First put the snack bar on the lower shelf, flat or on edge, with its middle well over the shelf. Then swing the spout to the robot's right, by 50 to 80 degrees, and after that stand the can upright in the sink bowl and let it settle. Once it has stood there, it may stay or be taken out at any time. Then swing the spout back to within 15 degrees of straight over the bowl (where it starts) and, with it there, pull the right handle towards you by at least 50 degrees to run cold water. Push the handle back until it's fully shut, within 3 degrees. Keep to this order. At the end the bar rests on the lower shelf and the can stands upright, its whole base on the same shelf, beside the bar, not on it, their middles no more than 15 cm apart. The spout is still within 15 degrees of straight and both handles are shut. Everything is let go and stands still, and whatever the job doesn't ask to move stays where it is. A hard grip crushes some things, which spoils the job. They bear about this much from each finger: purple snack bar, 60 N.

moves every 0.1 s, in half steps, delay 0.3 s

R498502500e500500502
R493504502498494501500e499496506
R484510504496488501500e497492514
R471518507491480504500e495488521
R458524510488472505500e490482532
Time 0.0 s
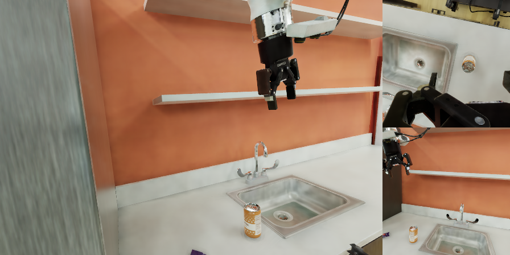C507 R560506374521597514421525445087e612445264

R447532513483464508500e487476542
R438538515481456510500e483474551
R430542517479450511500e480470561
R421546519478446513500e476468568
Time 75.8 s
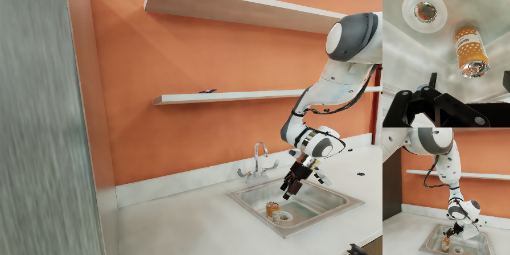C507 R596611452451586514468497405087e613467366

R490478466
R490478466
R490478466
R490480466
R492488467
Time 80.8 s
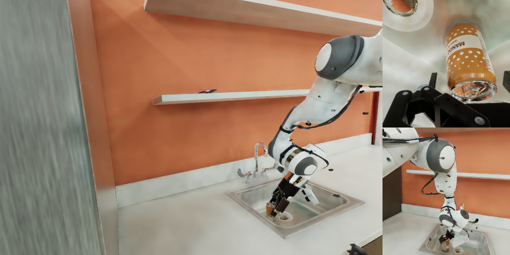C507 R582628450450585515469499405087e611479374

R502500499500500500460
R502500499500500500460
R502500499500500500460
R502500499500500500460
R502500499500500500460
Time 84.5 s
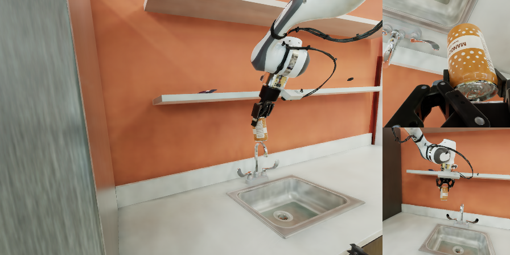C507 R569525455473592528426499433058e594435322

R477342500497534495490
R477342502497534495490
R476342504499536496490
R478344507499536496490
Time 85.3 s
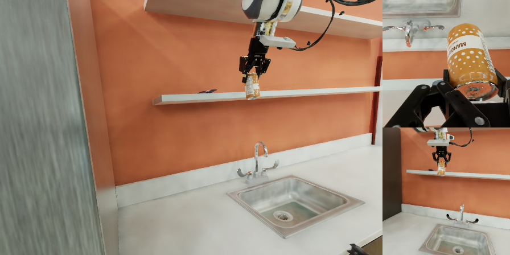C507 R562479454484593534408498462058e593434315

R436470595506510500490
R455486577504506499490
R456494575504502499490
R458494568506500500490
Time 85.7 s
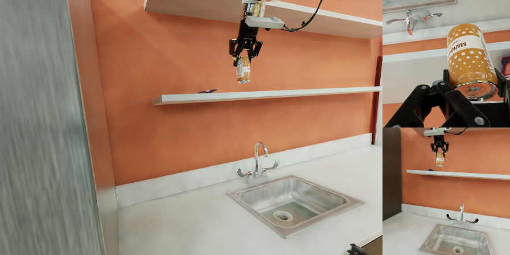C507 R554463459487592538404499471058e591436321

R459492564508500500490
R460492560508500500490
R471490550508500500490
R476488545508500500490
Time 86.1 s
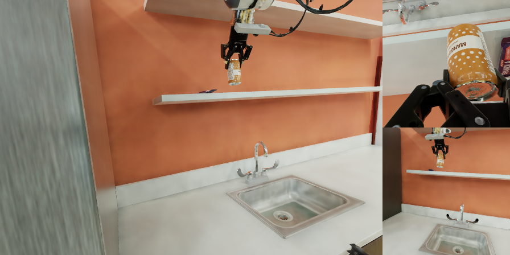C507 R547465469487591539404498472058e588439332

R479488542508500500490
R482488539508502500490
R482488537508502500490
R483488535508502500490
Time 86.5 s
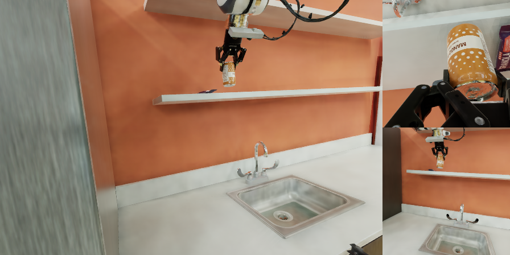C507 R543465474486590541404499471058e586441337

R483488533508500500490
R485490533508500500490
R488490530508500500490
R492490525506502500490
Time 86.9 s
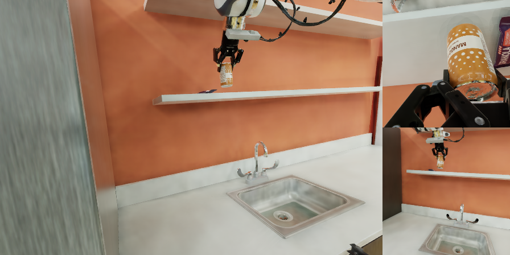C507 R540466477486590542404499471058e585443340

R495488519
R496486517
R498486514
R499488512
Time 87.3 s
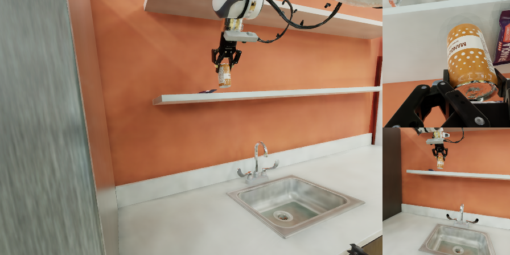C507 R539466479486589543405499470058e584444342

R499492510
R502494509
R502498507
R503500505
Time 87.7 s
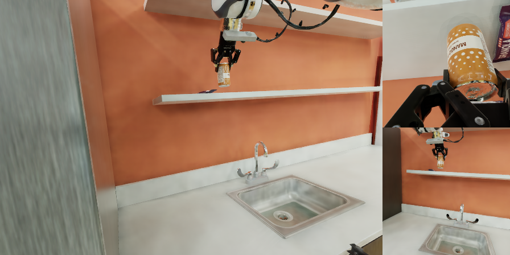C507 R538465480487589544404500471058e584445343

hold
hold
hold
hold
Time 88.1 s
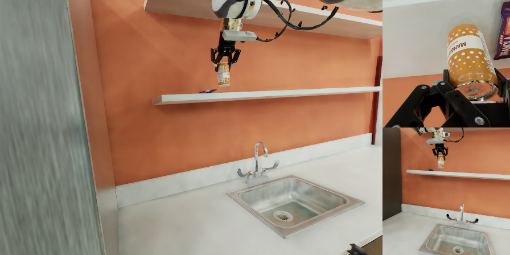C507 R538464481487589545404500471058e584445344

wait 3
R501512502
R501522504
R501524504
R501528504
R501528502
R503526503
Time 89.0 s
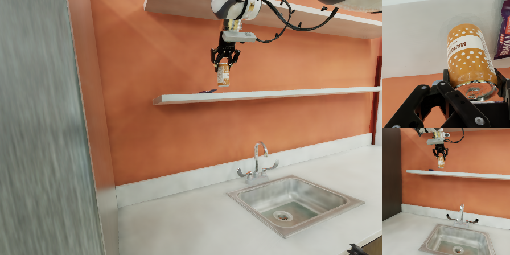C507 R538465482486588545404500471058e584445344

R504524501
R504524501
R504524501
R504524501
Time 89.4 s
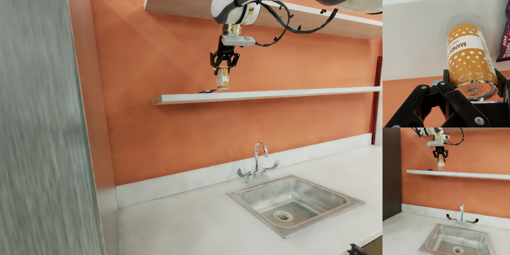C507 R538468483486588545404500471058e584446344

R504518499
R505512497
R505508495
R505506495
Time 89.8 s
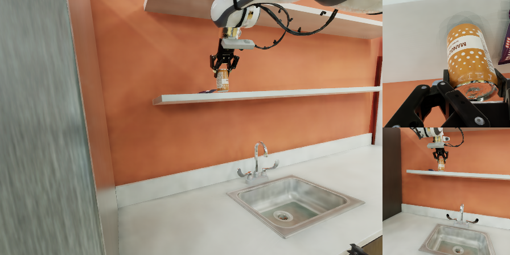C507 R537471484486588545404500471058e584446344

R505504495
R506502493
R504500493
R502498492
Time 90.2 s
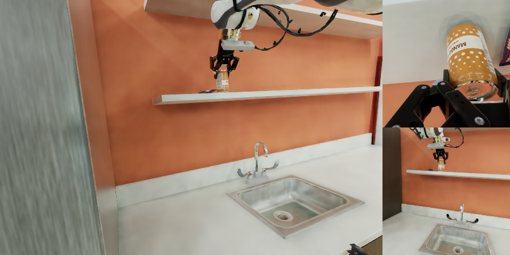C507 R537472484486588545404500471058e584446344

R500496492
R500498494
R499498496
hold
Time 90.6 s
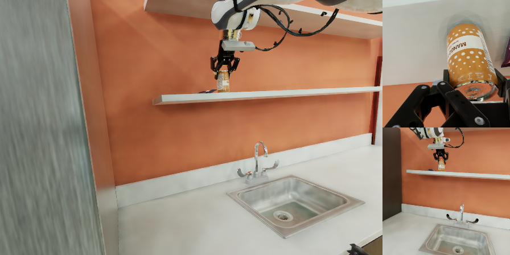C507 R538473484487588545404500471058e584446344

hold
hold
hold
hold
